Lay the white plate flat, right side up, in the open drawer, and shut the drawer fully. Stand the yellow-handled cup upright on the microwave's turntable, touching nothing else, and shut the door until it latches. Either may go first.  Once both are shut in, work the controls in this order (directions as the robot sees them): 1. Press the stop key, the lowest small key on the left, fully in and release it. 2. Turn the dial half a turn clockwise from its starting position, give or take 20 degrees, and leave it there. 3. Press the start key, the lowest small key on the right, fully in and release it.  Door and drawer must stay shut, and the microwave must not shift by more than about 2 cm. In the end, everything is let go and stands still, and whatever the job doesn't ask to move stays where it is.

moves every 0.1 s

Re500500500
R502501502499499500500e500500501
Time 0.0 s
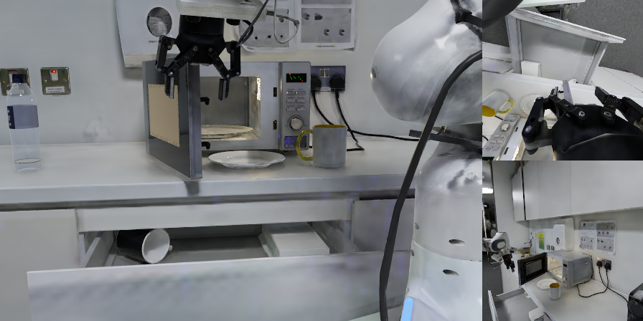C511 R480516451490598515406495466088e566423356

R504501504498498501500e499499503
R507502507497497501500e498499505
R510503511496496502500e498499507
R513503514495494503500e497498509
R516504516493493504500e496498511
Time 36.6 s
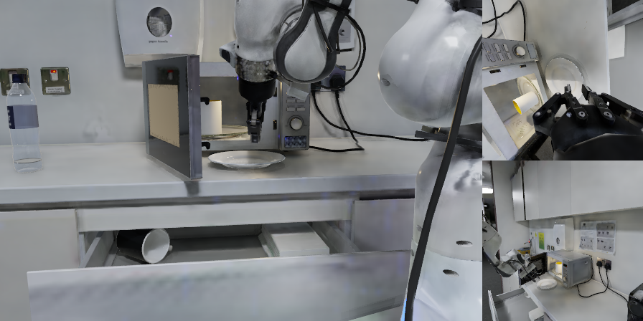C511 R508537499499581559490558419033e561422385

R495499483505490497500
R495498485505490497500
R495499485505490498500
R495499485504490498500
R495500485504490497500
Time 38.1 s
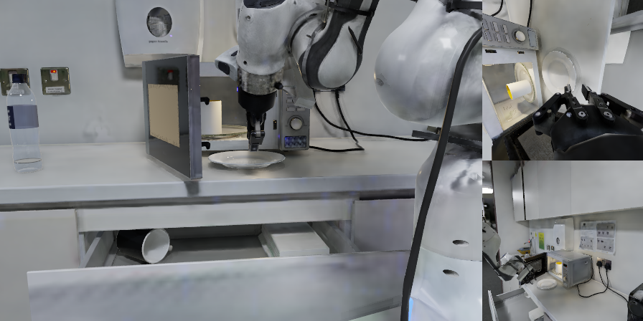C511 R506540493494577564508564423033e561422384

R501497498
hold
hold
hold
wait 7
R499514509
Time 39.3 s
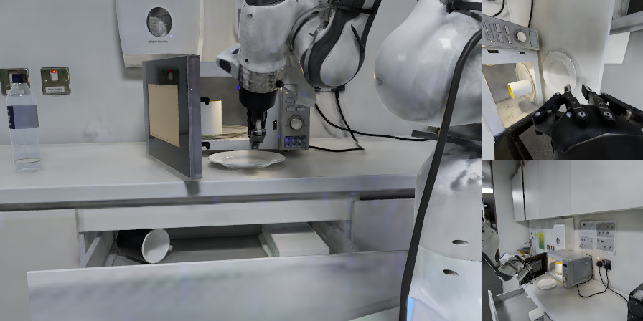C511 R507539492494577564508564424033e561422383

R498525515
R497533521
R495529521
R493526524
R493522524
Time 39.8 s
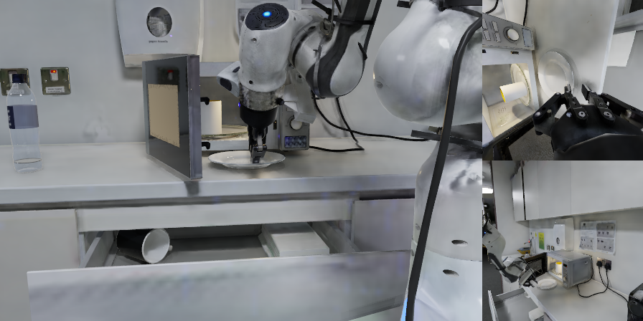C511 R507548496495577564509564424033e556424391

R494518524
R495515521
R495512520
R495509518
R495507517
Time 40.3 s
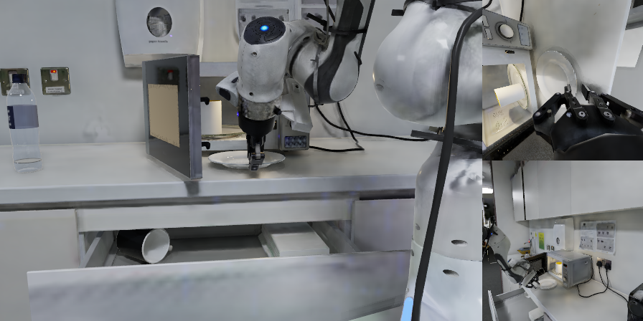C511 R506552501495577564509564424033e552426398

R496506517
R496506516
R496505515
R496504512
R496503510
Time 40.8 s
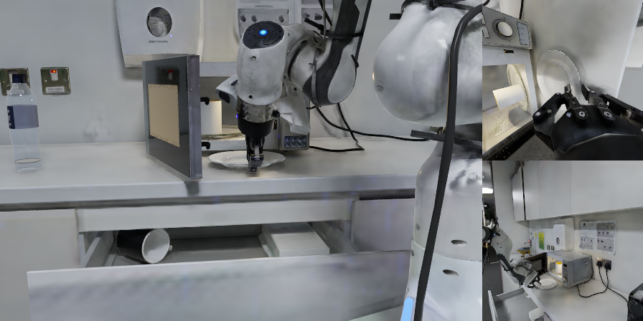C511 R506554504495577564509564424033e551427400

R497502508
R497502507
R497501506
R497501506
R498501505
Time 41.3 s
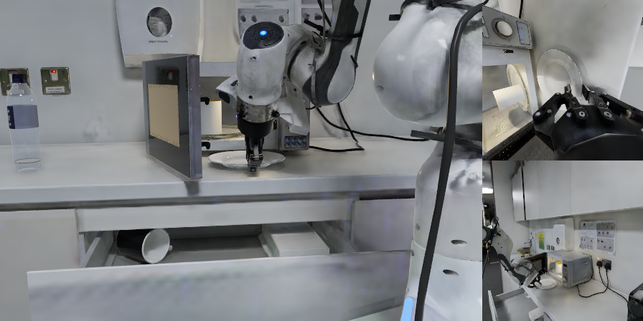C511 R506554505494577564508564424033e550428401

R498502504
R498501502
R498501500
hold
hold
hold
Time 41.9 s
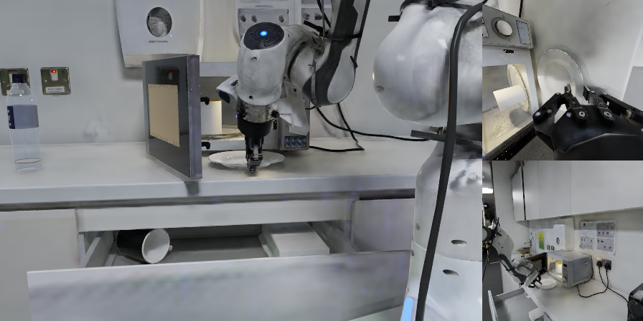C511 R505554506494577564508564424033e550428402

hold
hold
hold
hold
hold
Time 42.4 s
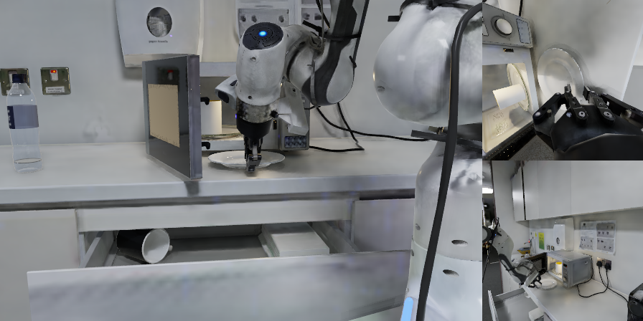C511 R505554506494577564508564424033e550428402

hold
hold
R501501500500501500468
R501501500500501500468
R501501500500501500471
R502498501501501500481
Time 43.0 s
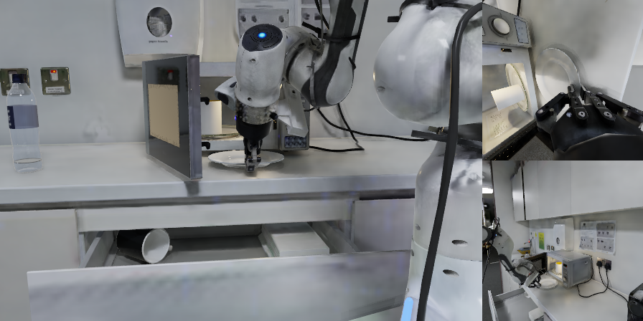C511 R505555505494577563508564423018e549428402

R502497501501500500483
R502497501501500500483
R502497501501500500483
R502498501
R502498501
R502498501
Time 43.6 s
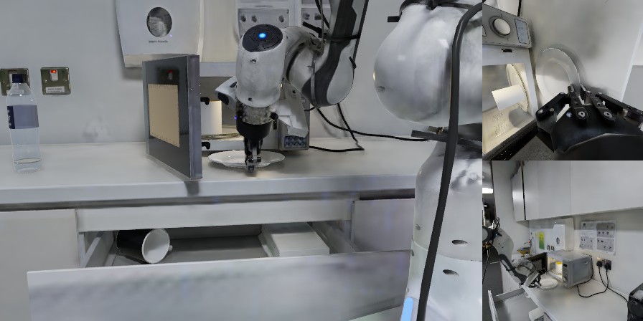C511 R505555505494577564508564424018e549428402

R501498500
R501485502
R501472505
R501455507
R501445506500499500485
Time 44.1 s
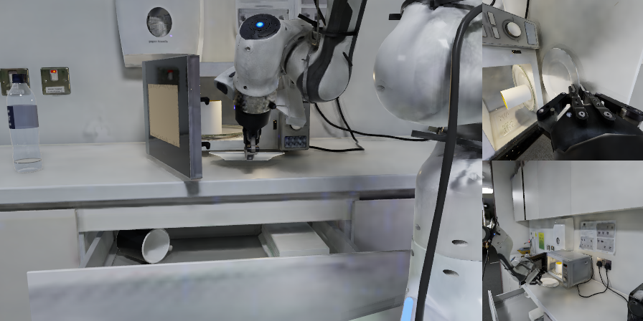C511 R504547509494576565506565424012e551427399

R502437499499498499487
R503434492499498499490
R504434484499498499492
R504434478499497499494
R503453478499497499495
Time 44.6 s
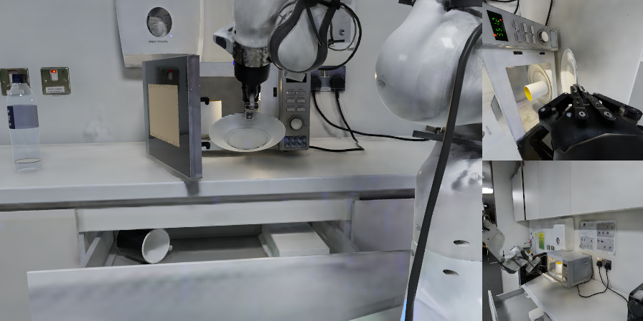C511 R504525511495576565505565424006e559423387

R503469482500497499495
R503485486499497499495
R502493490
R500494494
R499493495
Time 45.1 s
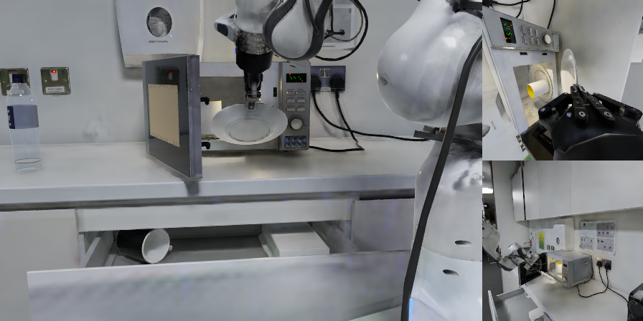C511 R505521508495577564506564423006e563422382

R499492496
R500493497
R500495498
R500498499
hold
